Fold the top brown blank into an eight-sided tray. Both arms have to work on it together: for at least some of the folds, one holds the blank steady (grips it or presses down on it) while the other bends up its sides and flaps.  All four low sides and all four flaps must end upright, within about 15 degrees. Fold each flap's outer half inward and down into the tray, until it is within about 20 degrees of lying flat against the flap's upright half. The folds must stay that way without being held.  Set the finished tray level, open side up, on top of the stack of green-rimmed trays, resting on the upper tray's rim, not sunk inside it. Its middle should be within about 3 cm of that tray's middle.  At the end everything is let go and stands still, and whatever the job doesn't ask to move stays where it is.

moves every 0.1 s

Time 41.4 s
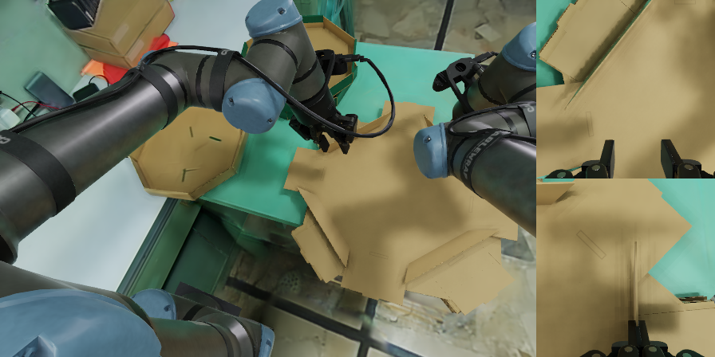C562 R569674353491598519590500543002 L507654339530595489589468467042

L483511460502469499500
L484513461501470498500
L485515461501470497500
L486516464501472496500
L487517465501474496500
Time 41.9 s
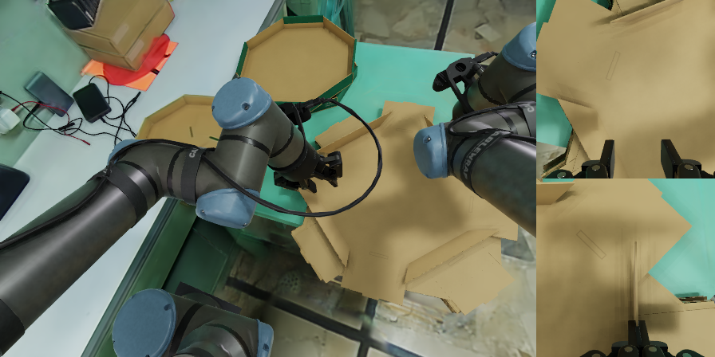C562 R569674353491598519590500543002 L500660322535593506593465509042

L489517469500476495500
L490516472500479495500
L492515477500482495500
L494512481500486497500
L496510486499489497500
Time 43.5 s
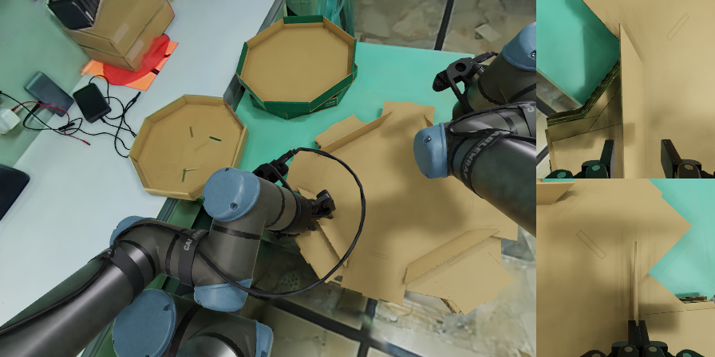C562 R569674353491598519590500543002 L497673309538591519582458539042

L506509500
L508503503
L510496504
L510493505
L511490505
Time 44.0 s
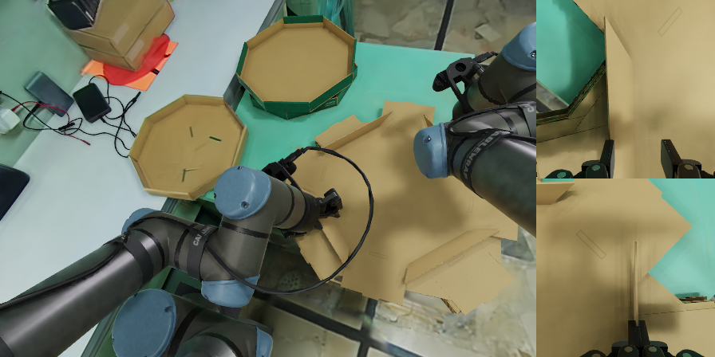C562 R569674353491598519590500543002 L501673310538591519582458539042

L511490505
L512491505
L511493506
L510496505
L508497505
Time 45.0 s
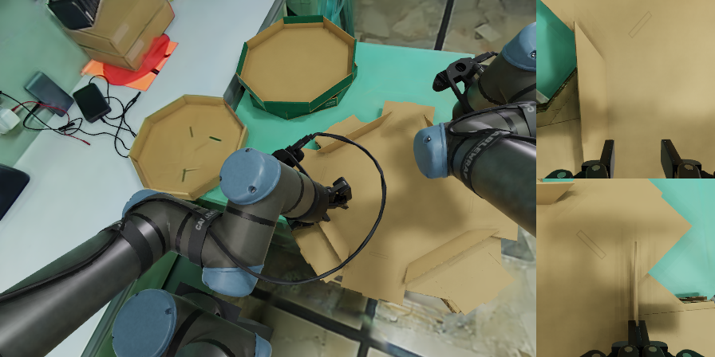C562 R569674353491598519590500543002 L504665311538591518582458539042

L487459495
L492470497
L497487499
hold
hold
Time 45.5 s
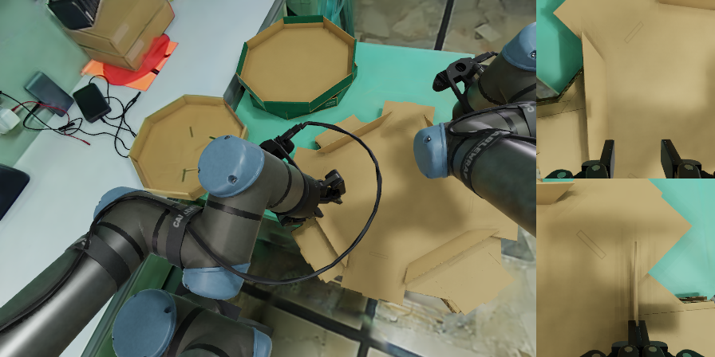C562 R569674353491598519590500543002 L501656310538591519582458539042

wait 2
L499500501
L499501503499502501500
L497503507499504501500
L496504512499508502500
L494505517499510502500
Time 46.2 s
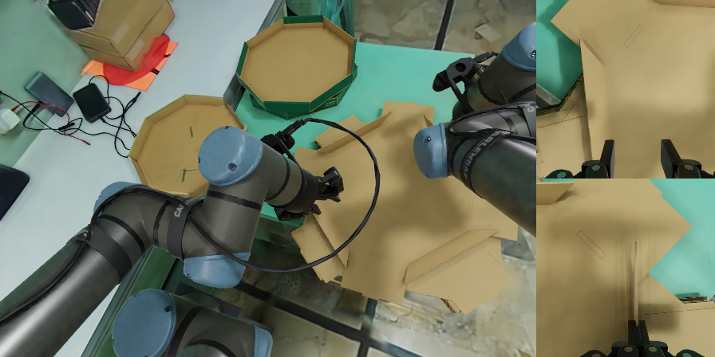C562 R569674353491598519590500543002 L500657313538591515585460534042

L493505520498512502500
L491507523498513501500
L489507525498515501500
L488508526498516500500
L486508527498517499500
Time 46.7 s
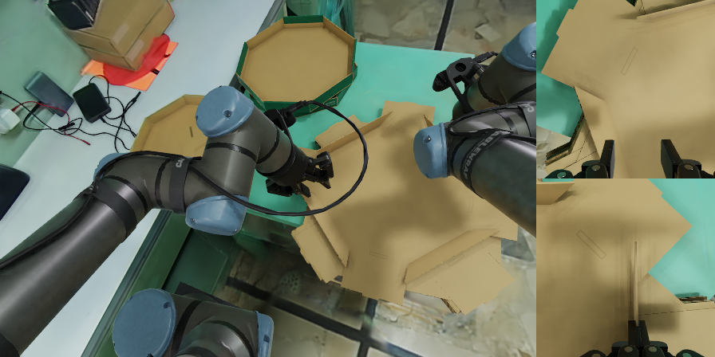C562 R569674353491598519590500543002 L496660323538592503591462516042

L485509528498517497500
L483509529498517496500
L483509529498517494500
L482509528499516493500
L481509527500515492500
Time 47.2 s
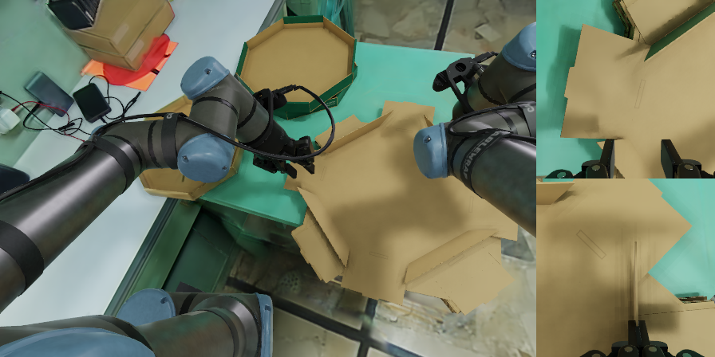C562 R569674353491598519590500543002 L489665336545589490589455493042

L481508525501514492500
L481507523501513492500
L483506521501511493500
L485506518501509493500
L487505515501507494500
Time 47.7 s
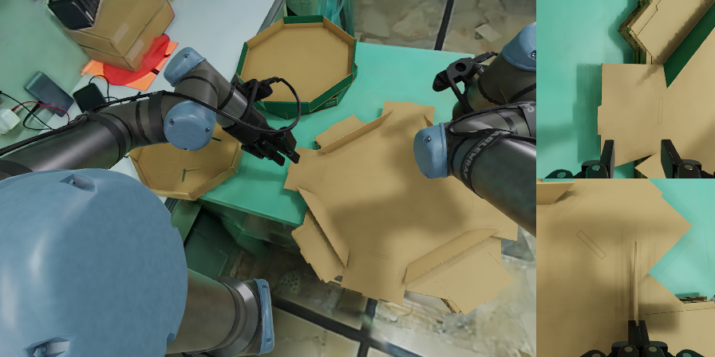C562 R569674353491598519590500543002 L481668345552584482580445477042

L490504511501505495500
L493502507501503497500
L497500503
hold
hold
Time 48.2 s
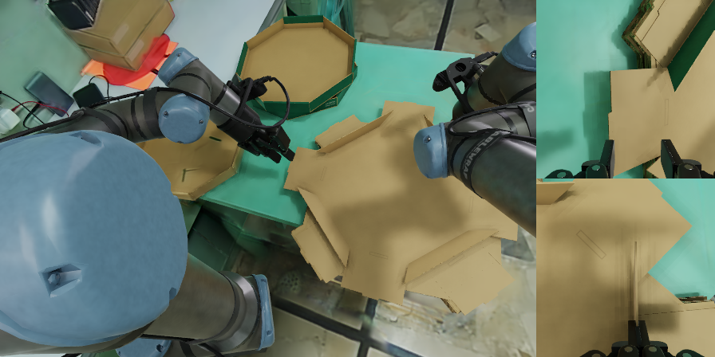C562 R569674353491598519590500543002 L479669347554582481577442473042

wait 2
L501505501
L503512501
L505517500
L505517499
L505517499
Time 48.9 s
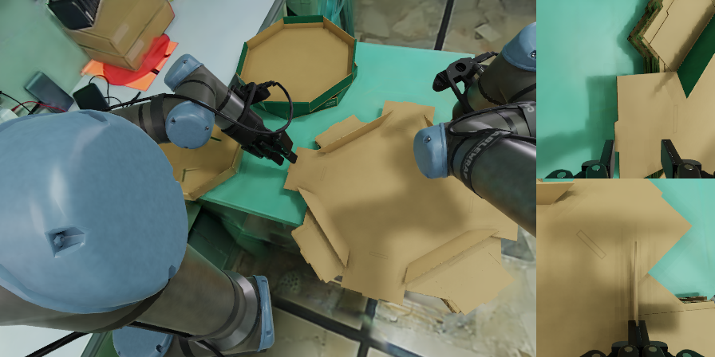C562 R569674353491598519590500543002 L480674348554582481577442473042

L505517499500499500500
L505516499
L507513497
L510511496
L510508495
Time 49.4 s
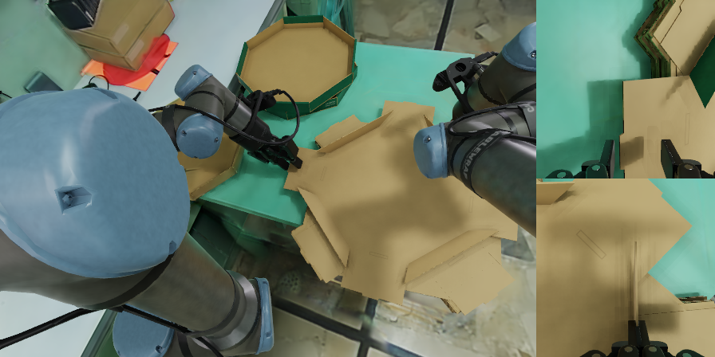C562 R569674353491598519590500543002 L483680347555582482577443473042

L508501496
L507495496
L506486497
L505481498
L510470497501500503500
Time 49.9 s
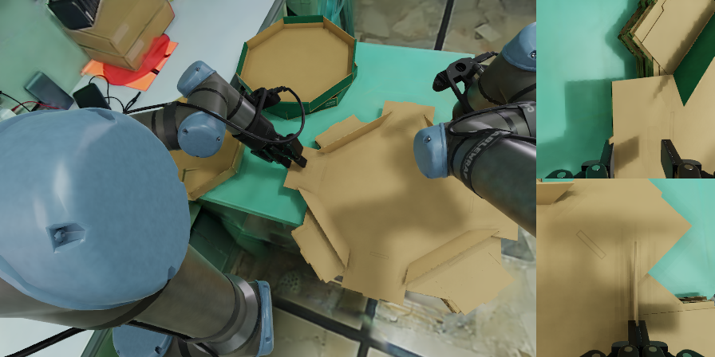C562 R569674353491598519590500543002 L486675346554582482578443474042

L516464495501500506500
L525464492503500511500
L530470490504500514500
L527483490505500512500
L520491494503500509500
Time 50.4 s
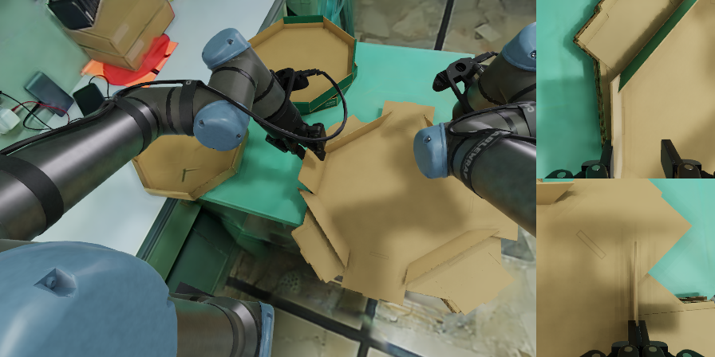C562 R569674353491598519590500543002 L496662343540590486586457471042

L515498495502500506500
L516497495502500506500
L515498494502500506500
L511498496502500505500
L511501496501500505500
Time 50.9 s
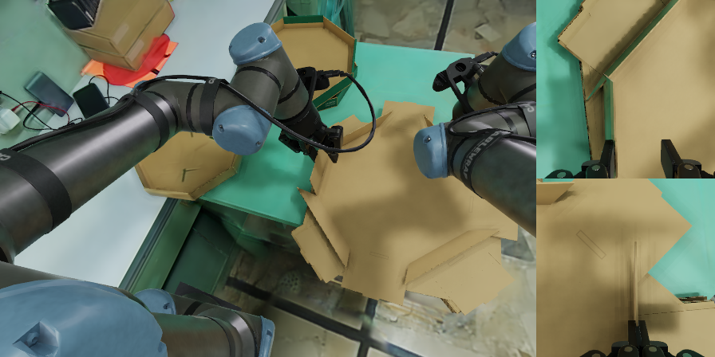C562 R569674353491598519590500543002 L502661340532594489589466470042

L512503496502500505500
L515505495502500506500
L515505495502500507500
L515505496502500506500
L514507496502500507500
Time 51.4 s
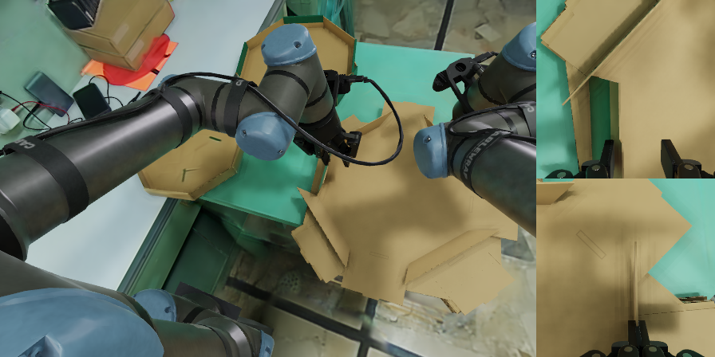C562 R569674353491598519590500543002 L509663338523597492592475469042

L512509496503500508500
L512510496503500509500
L512510496503500509500
L509507497502500506500
L505509498503500508500
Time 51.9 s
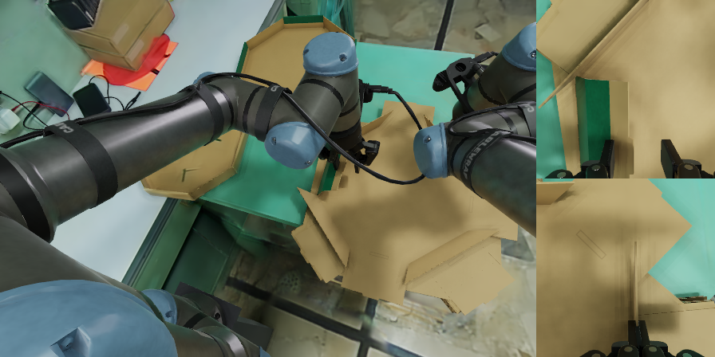C562 R569674353491598519590500543002 L513667337511599496594488468042

L503512499504500511500
L503513499504500512500
L492501503502500507500
L481489506
L477489507
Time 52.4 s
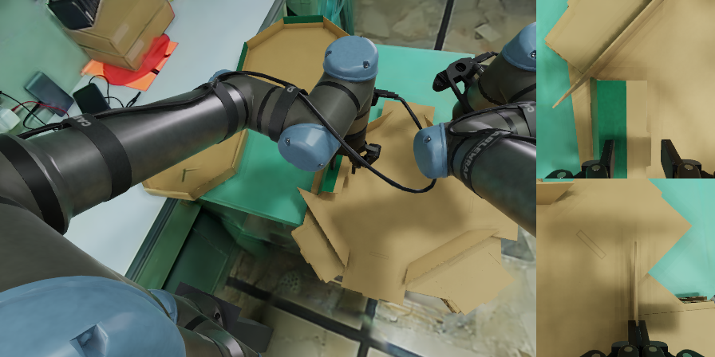C562 R569674353491598519590500543002 L510668338500600500595500468042

L481497505
L485503504
L487502505
L488502504
L489502503
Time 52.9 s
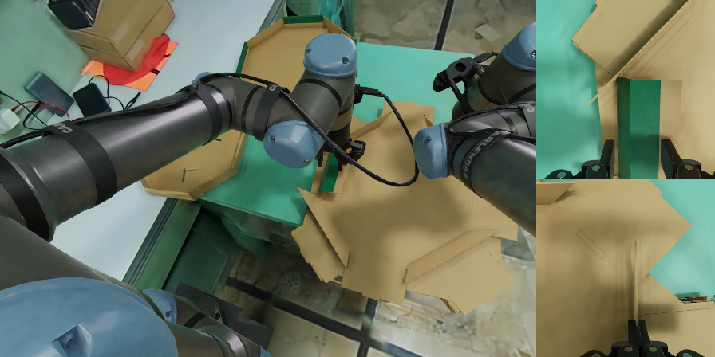C562 R569674353491598519590500543002 L504668340500600500595500468042

L492502502
L495504501
L497506501
L497507501
L496507501
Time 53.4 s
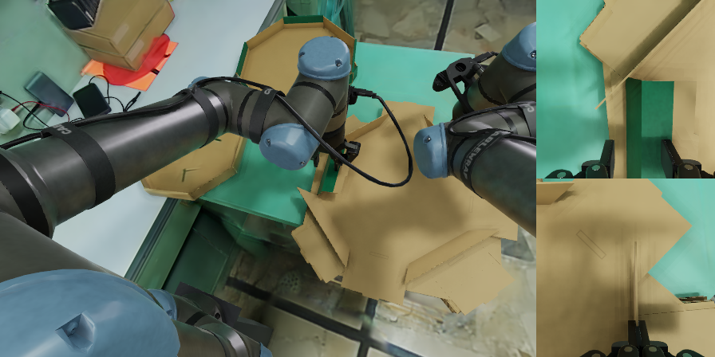C562 R569674353491598519590500543002 L502670341500600500595500468042

L496507500
L497507500
L498506500
L498506500
L497505500
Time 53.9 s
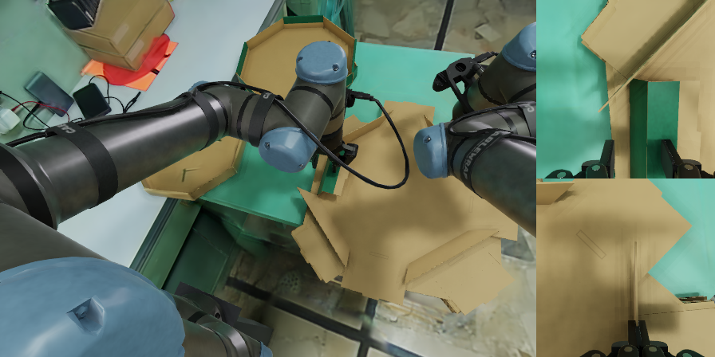C562 R569674353491598519590500543002 L501672341500600500595500468042

L497505500
L498504500
L498504500
L498504499
L498504499
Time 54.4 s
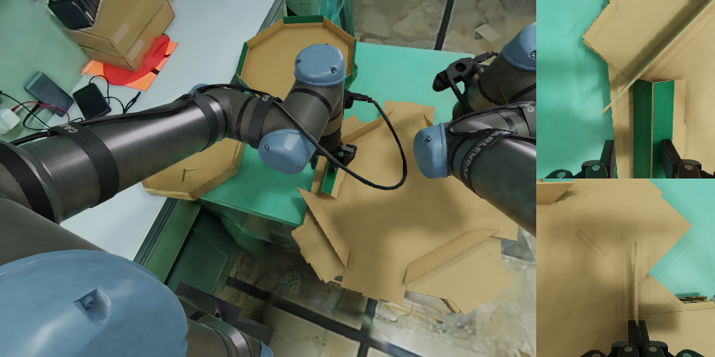C562 R569674353491598519590500543002 L500673341500600500595500468042

L498505499
L498504500
L498504500
L498504500
L498504500
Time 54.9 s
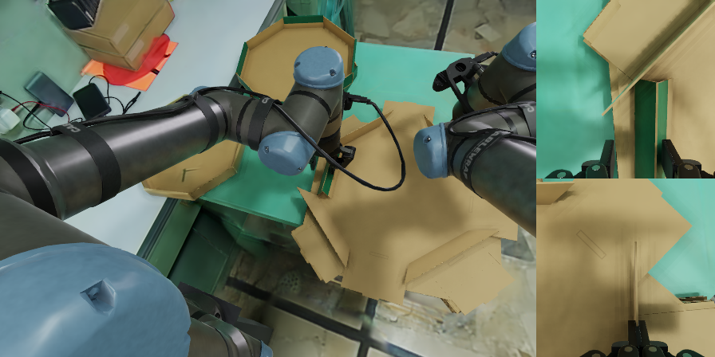C562 R569674353491598519590500543002 L500675342500600500595500468042

L498504500
L498504500
L498503499
L499502499
hold
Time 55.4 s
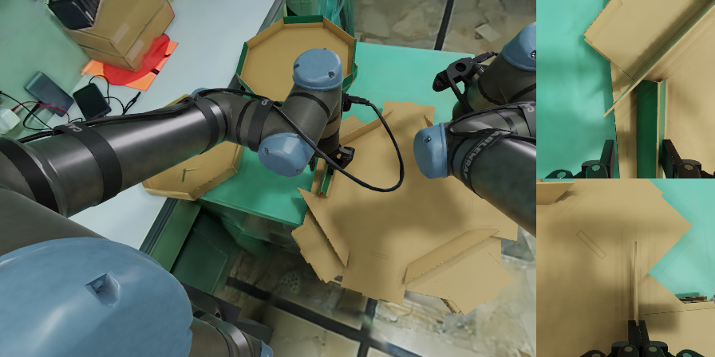C562 R569674353491598519590500543002 L499675342500600500595500468042

hold
hold
R500500500500500500524 L499501500500500500460
R500500500500500500524 L500501500500500500460
R500500500500500500523 L500501500500500500460
R500500500500500500510 L500500500500500500475
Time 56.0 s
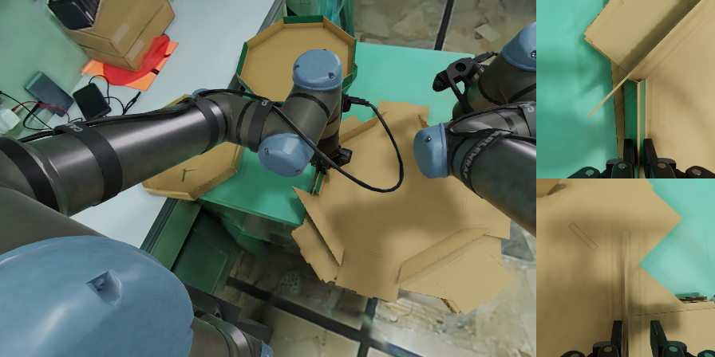C562 R569674353491598519590500543026 L499676342500600500595500468008

L500500500500500500489
hold
hold
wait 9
L500495500
L500491500
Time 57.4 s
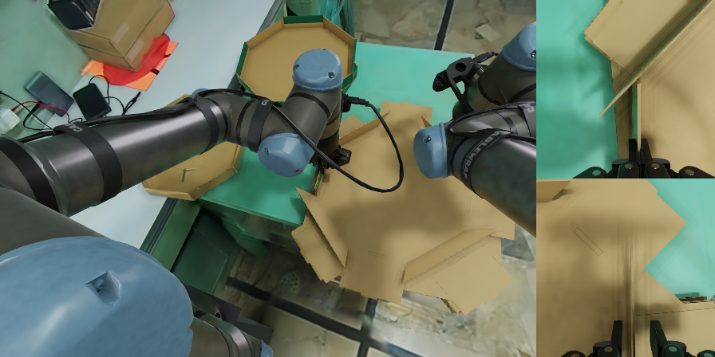C562 R569674353491598519590500543026 L499675341500600500595500468003

L500491500
L500495501
L501498501
hold
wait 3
R500488500
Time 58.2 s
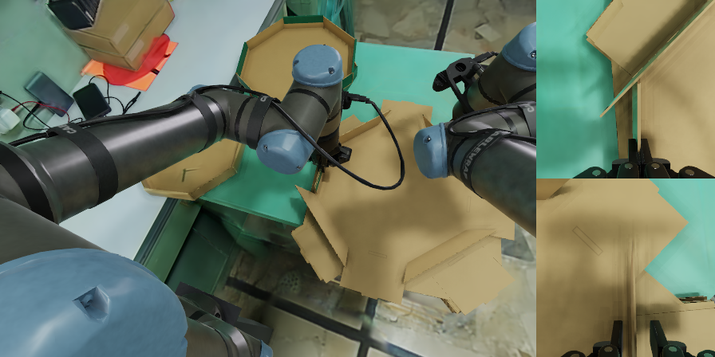C562 R569674353491598519590500543026 L499673341500600500595500468004

R500476500
R508461507
R515455513
R513468512
R505485505
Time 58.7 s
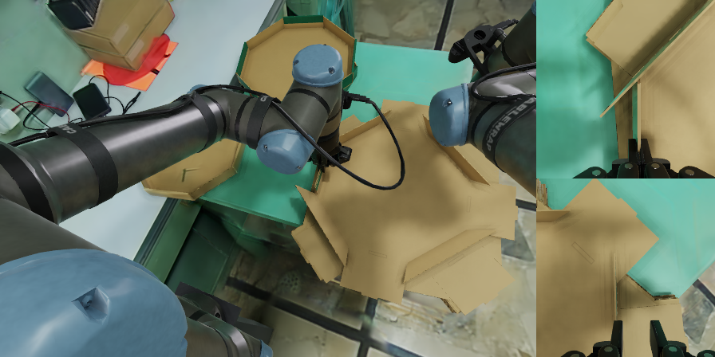C562 R573659356491598519590500543026 L499673341500600500595500468004

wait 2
R500500502499499500500
R498500508498497500500
R496501516496493500500
R494503524495490501500
R493505530493486501500
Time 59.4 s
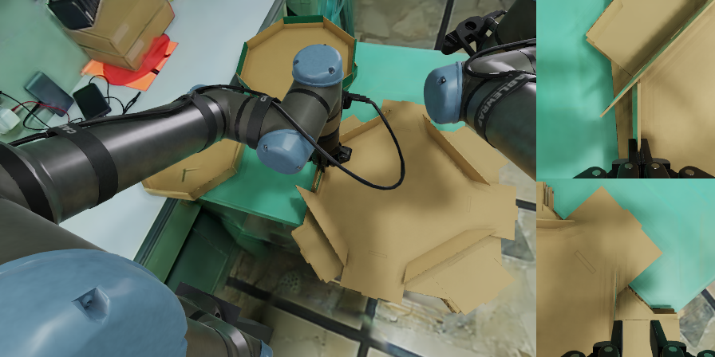C562 R571659362489598513586503552026 L499673341500600500595500468004

R492506534492484502500
R491508536491481503500
R491509536490480505500
R491511535490479505500
R491513533490479506500
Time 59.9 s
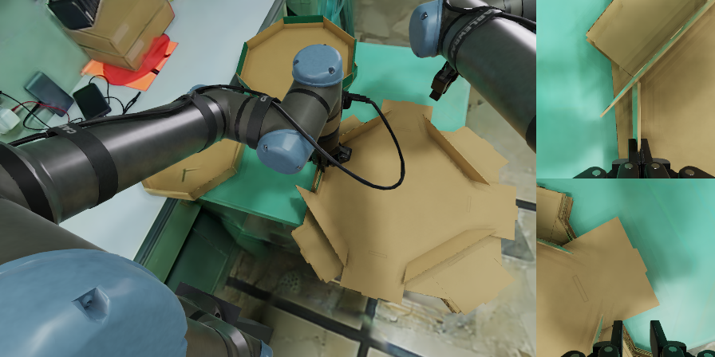C562 R567663378482598495566516574026 L499673341500600500595500468004

R492515530491479507500
R493515526491480509500
R494515521492481509500
R495515516492483510500
R496515511493484509500
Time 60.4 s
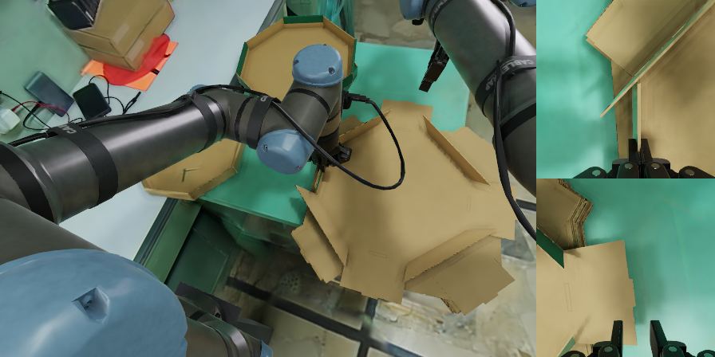C562 R564669389473593476538534586026 L499673341500600500595500468004

R498514507494487509500
R498512504496489507500
R499509503497493506500
R499506501498495503500
R500504500
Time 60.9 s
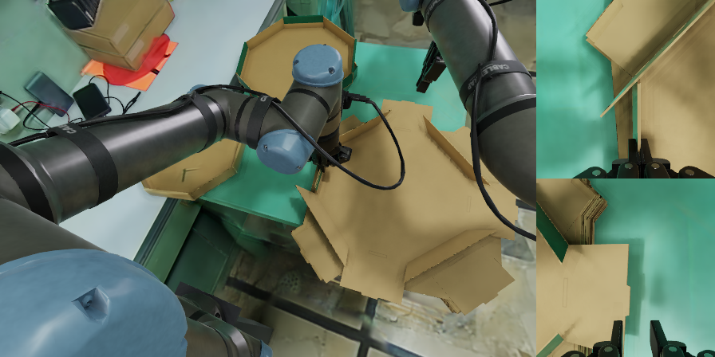C562 R563672391468589467522541588026 L499673341500600500595500468004

R500503500
R500502500
hold
hold
hold
hold
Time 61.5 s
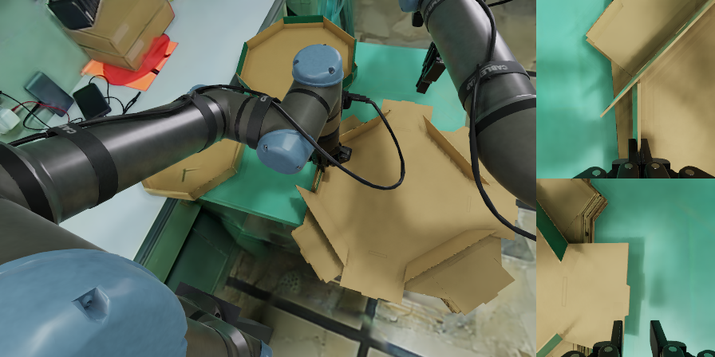C562 R563673390468589466522541588026 L499673341500600500595500468004

R499506499500500500474
R498512498500500500474
R496516497500500500476
R496513498500500500493
R496513498
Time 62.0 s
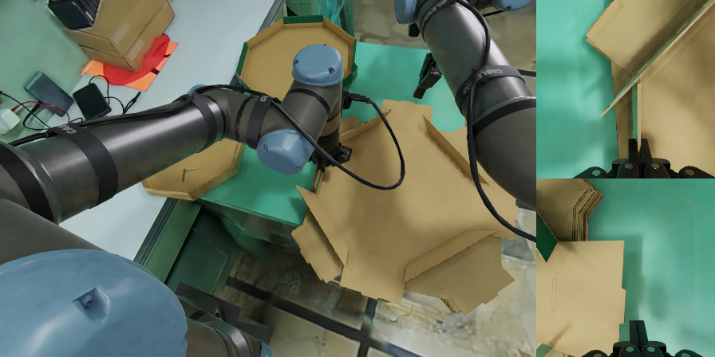C562 R562679389469589466522542588000 L499673341500600500595500468004

R497511498
R497512495
R496509493
R496508492
R497499493
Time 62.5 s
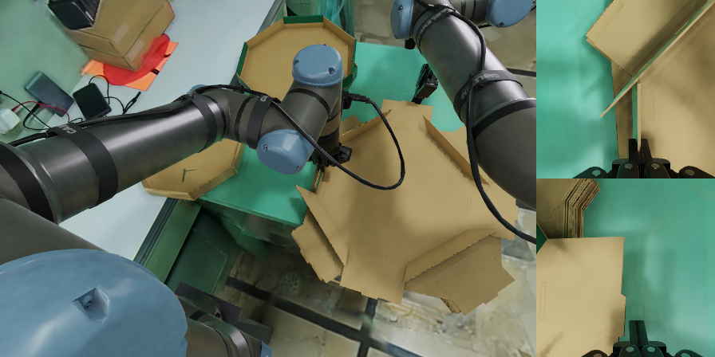C562 R561684386469588465522542588000 L499673341500600500595500468004

R497491494
R497480494
R497474494
R496464490
R495458486
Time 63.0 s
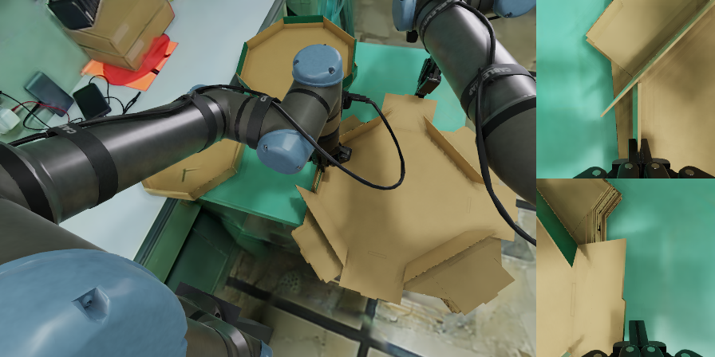C562 R559675383469588466522542588000 L499673341500600500595500468003

R492459478503500500500
R490465473505501499500
R491478474507501498500
R493486481506501498500
R495493486506501498500
